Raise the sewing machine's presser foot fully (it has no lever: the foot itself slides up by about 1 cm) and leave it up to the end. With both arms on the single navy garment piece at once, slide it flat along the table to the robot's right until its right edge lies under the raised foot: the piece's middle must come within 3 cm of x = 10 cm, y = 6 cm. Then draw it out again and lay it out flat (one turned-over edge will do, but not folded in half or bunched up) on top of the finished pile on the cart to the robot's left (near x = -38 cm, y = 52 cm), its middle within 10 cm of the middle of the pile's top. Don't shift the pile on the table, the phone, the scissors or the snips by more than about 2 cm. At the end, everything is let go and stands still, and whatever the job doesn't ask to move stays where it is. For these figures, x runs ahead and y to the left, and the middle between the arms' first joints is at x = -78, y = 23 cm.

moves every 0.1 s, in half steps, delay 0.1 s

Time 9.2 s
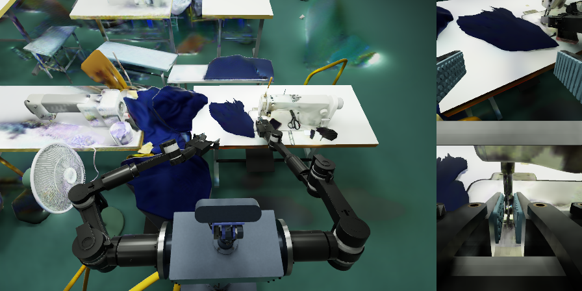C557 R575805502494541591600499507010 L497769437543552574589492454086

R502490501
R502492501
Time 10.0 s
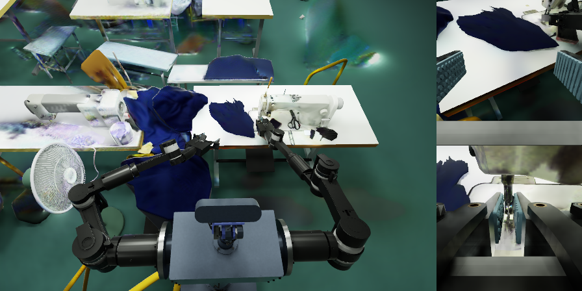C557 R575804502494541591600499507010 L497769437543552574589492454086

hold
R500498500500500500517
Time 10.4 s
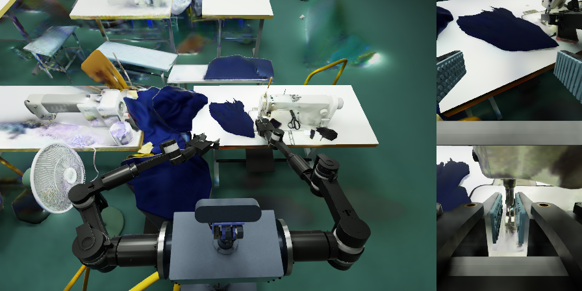C557 R575803502494541591600499507023 L497769437543552574589492454086

hold
hold
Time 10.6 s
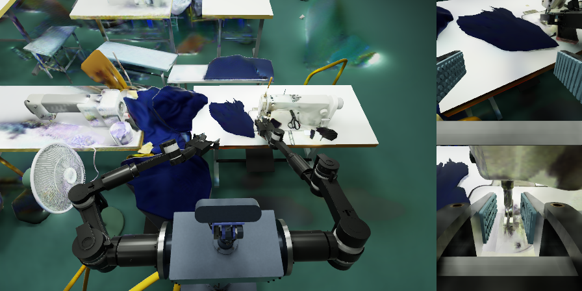C557 R576803502494541591600499507025 L497769437543552574589492454086

hold
hold
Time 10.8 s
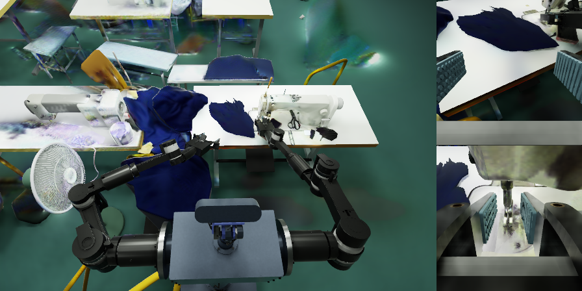C557 R575803502494541591600499507025 L497769437543552574589492454086

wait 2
R504492480
R504482460
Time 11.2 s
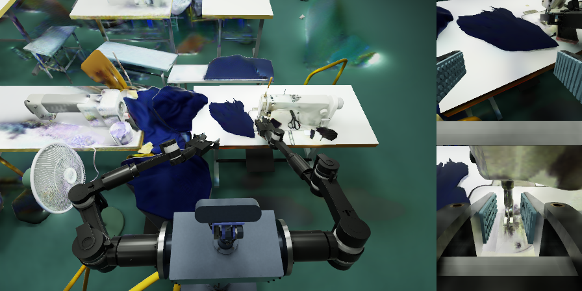C557 R574802500494541591600500507026 L497769437543552574589492454086

R512478448498498499500
R505474440498496499500
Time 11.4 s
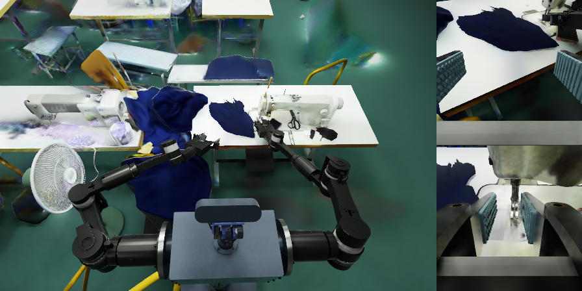C557 R574800495492541591600499509026 L497769437543552574589492454086

R486482445491480495500
R468494453482468493500
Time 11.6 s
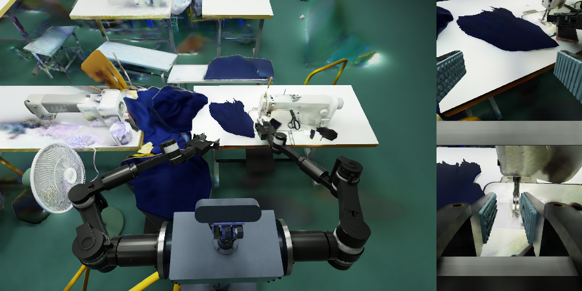C557 R572798490489543590599498513026 L497769437543552574589492454086

R479492475487480500500
R483502483489484501500
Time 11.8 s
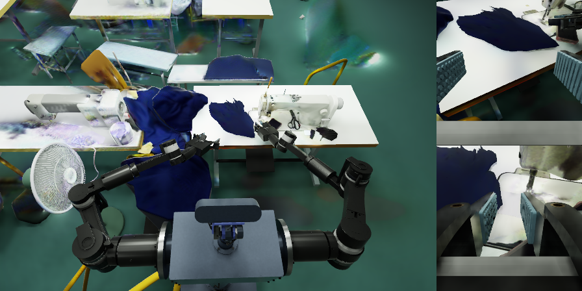C557 R570798486482549585597495524026 L497769437543552574589492454086

R474504484488478498500
R475494493491486505500
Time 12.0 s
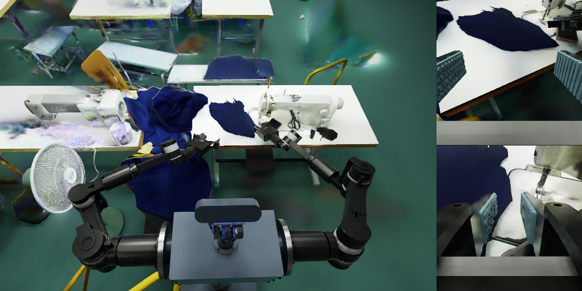C557 R566799483474554580594494535026 L497769437543552574589492454086

R484498492489486501500
R469498485486476499500
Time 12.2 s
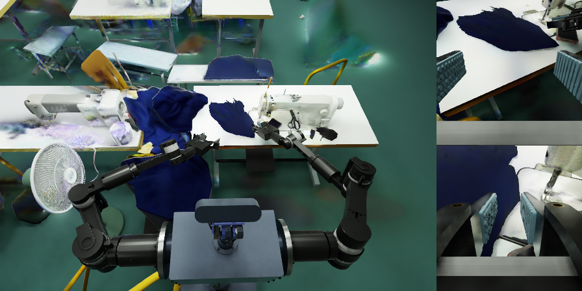C557 R565798482470556577591494541026 L497769437543552574589492454086

R457498480483470499500
R449498474480464499500
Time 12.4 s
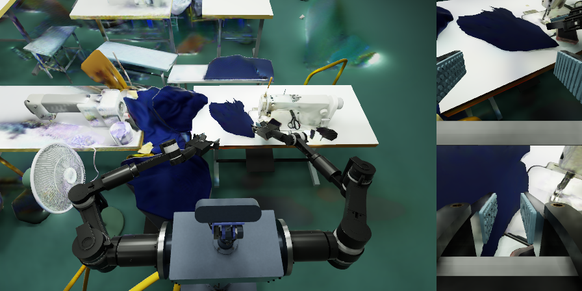C557 R561798480462561569586495552026 L497769437543552574589492454086

R458498479483472499500
R469496488488480498500
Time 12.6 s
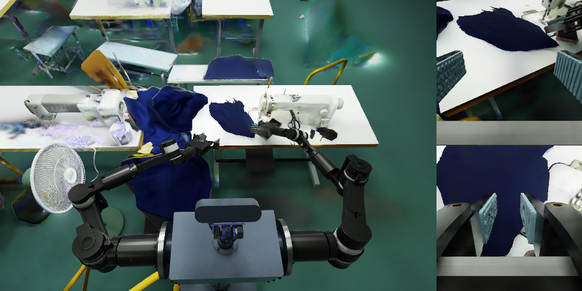C557 R558798478456565562580497560026 L497769437543552574589492454086

R479498491493486499500
R485498493494492501500
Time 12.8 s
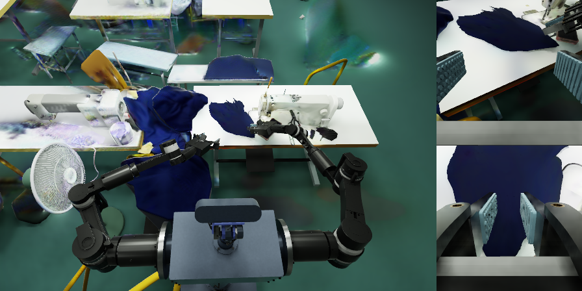C557 R554798477452568555575499566026 L497769437543552574589492454086

R493500496
R497498500
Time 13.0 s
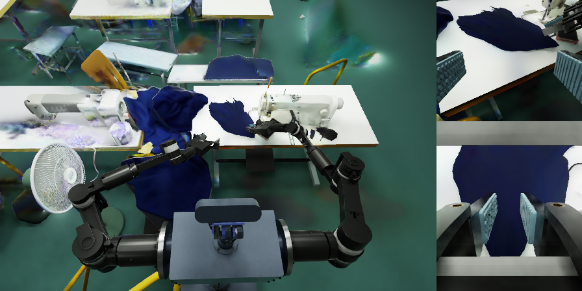C557 R554798476451569554574500567026 L497769437543552574589492454086

hold
hold
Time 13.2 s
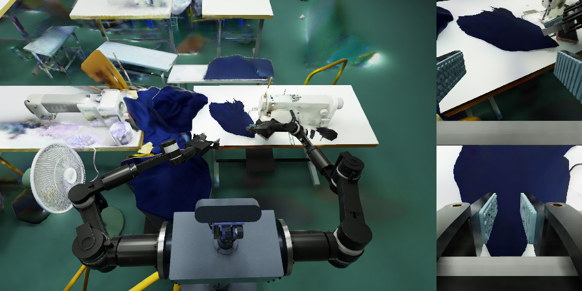C557 R554798476451569554574500567026 L497769437543552574589492454086

hold
R496520505500500500526 L500500500500500500460
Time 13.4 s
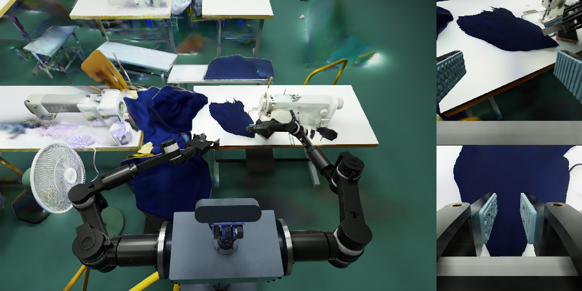C557 R554798476451569554574500567026 L497769437543552574589492454086

R491542508502500501526 L500500500500500500460
R488542506502500501519 L500500500500500500460
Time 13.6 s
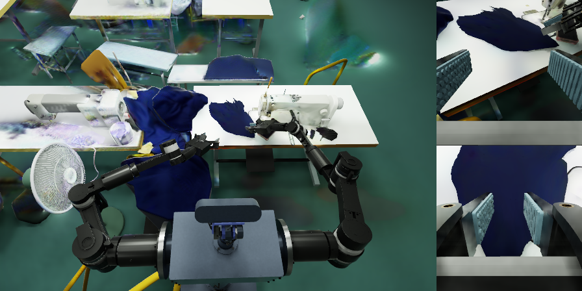C557 R553801478451568554574499567048 L497769437543552574589492454057

R495536503 L500500500500500500476
R496526502 L500500500500500500495
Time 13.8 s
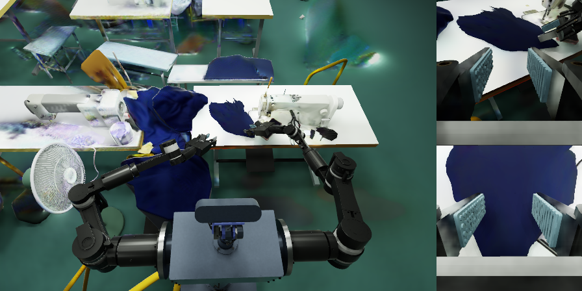C557 R553804478451568555574499567051 L497769437543552574589492454033

R496520499
R491512492500508500500
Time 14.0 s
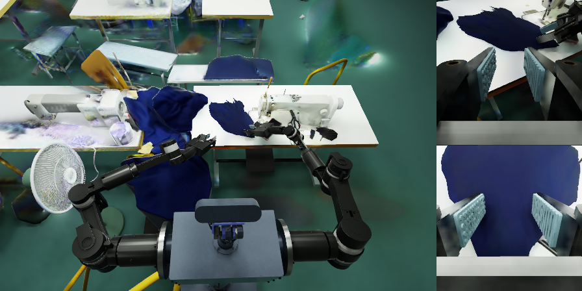C557 R552807479451568555574499567051 L497769437543552574589492454030

R485504487500516500500
R486500486501518498500
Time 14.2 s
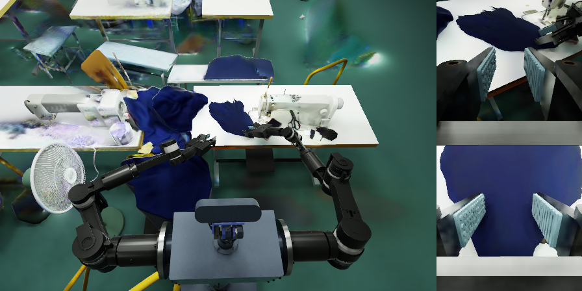C557 R550807477454568557578500562051 L497769437543552574589492454030

R484500485501520498500
R477500484504522498500
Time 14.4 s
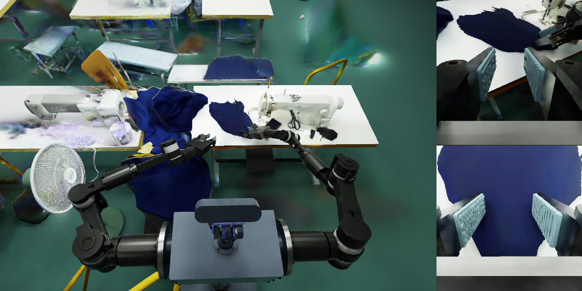C557 R548807476459568561584501555051 L497769437543552574589492454030

R475500483504524498500
R473500483504524495500
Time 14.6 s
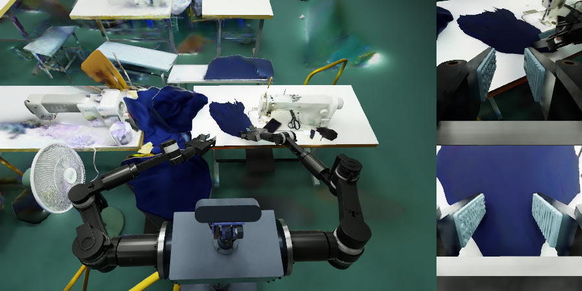C557 R545807474465567566589502546051 L497769437543552574589492454030

R471498484504524495500
R466498485507524495500
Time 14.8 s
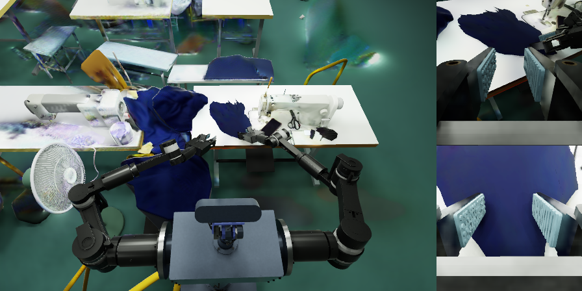C557 R543807472473567569593501535051 L497769437543552574589492454030

R466498485507524498500
R465500487507524498500
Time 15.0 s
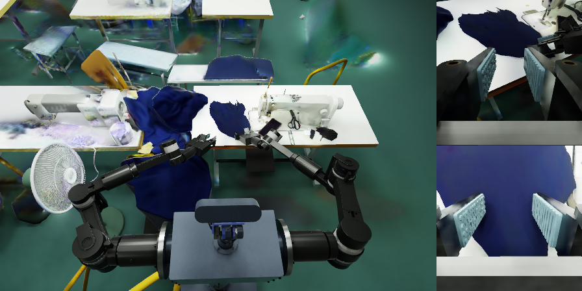C557 R539807471480565573597501525051 L497769437543552574589492454030

R463498488507526498500
R462498487507526498500
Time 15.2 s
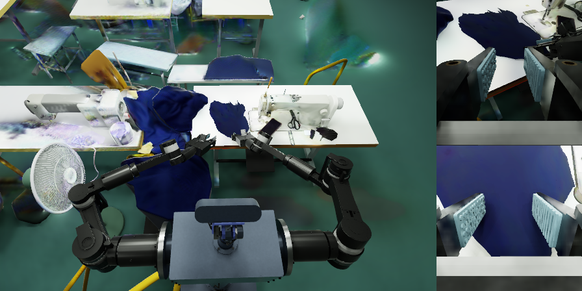C557 R536807469488563576599500515051 L497769437543552574589492454030

R462498490506526499500
R464500491506522499500
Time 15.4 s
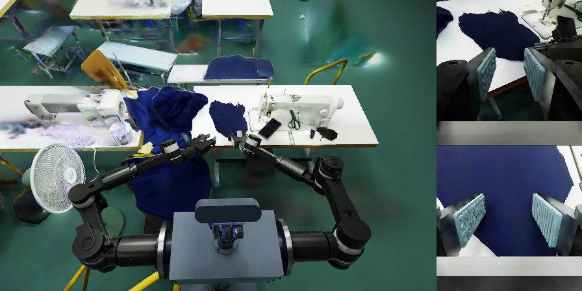C557 R533807469496562579600500505051 L497769437543552574589492454030

R464500491506520499500
R469500493506520499500
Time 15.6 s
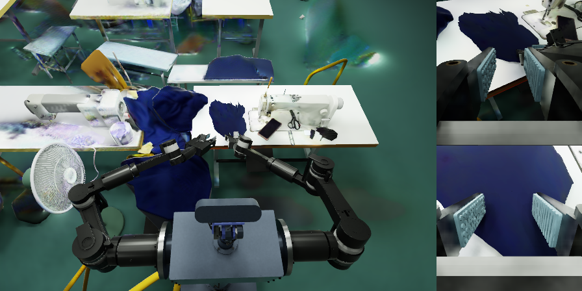C557 R530807468501560580600500498051 L497769437543552574589492454030

R469500493504518498500
R480482496501508498500
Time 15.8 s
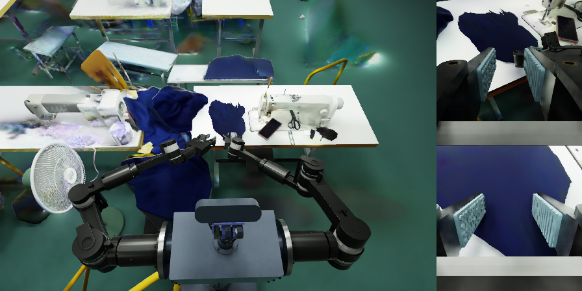C557 R527807468509558581599499489051 L497769437543552574589492454030

R488462498
R500466513502488501500 L515516510
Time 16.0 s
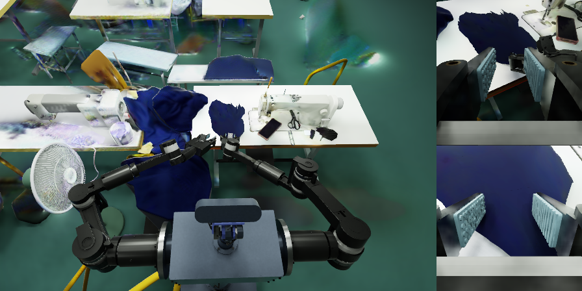C557 R525804466509559580599500489051 L497769437543552574589492454030

R503468528503474500500 L532532518
R503480531503470500500 L548548526501502498500
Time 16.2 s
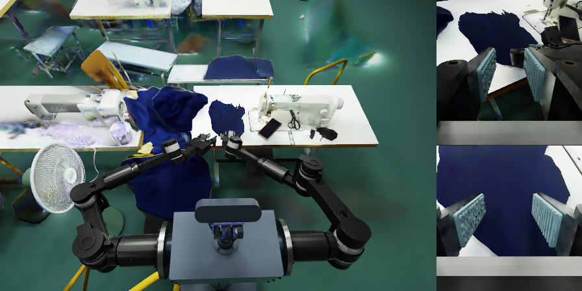C557 R525802468504559581600499496051 L498771439542552574589492455030

R509488533503472503500 L558558530
R508492532503472503500 L563562531
